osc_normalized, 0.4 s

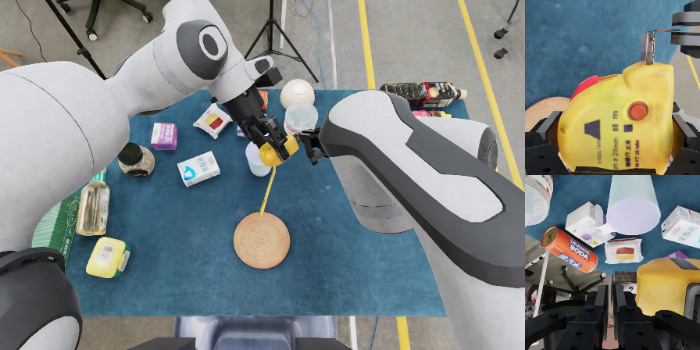R 522 -152 285, 49 49 -72, -72 70 -1, 5. L 501 -81 248, -50 -50 -71, -51 -50 71, 67. Camera 215 -55 825, 38 0 -93, 0 -100 0

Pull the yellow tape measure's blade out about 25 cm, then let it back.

[0.000, 0.002, 0.000, -0.001, -0.001, -0.005, 1.00, -0.002, -0.005, 0.000, 0.000, 0.000, 0.000, 0.36]
